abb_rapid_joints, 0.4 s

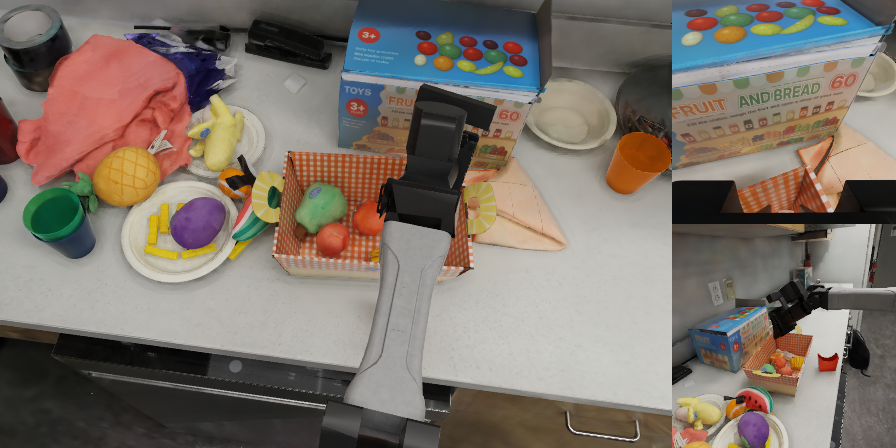R joints -6 140 138 -32 8 6, 638 -85 102, 79 -23 -57, -28 -96 0, 24. Camera 156 -1 769, 50 6 -86, 13 -99 0
MoveAbsJ [-5.8,140.2,137.6,-32.4,8.4,5.9], vmax, fine, tool0;
g_MoveTo 24.1;

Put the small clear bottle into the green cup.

MoveAbsJ [-5.8,139.3,130.1,-26.1,8.5,6.6], vmax, fine, tool0;
g_MoveTo 24.5;
